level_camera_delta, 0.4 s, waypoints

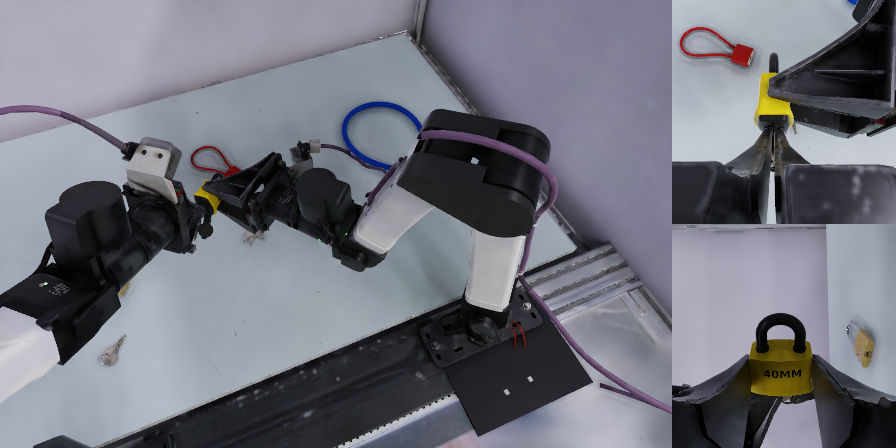R -194 542 383, -87 2 50, 1 100 -1, 43. L -216 525 345, 28 38 88, 96 -2 -29, 1. Camera 700, -1 86 51, 100 1 0

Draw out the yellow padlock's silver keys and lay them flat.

R500501501500500500457 L490499473500500501499
